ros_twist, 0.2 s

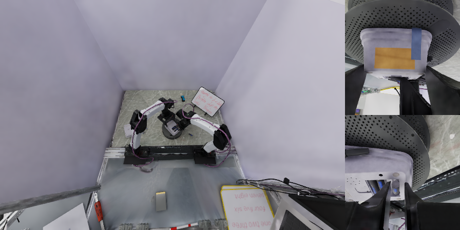R 192 -68 115, 13 12 -98, -74 -65 -18, 18. L 248 12 121, -16 -14 -98, 68 -73 -1, 84. Camera -160 12 972, 50 -3 -87, 1 -100 3

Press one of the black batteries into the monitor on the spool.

right_twist: {linear: {x: 0.001, y: 0.008, z: 0.016}, angular: {x: 0.12, y: -0.10, z: 0.07}}
right_gripper: {position: 0.018}
left_twist: {linear: {x: 0.000, y: -0.002, z: -0.001}, angular: {x: 0.00, y: 0.00, z: 0.00}}
left_gripper: {position: 0.042}
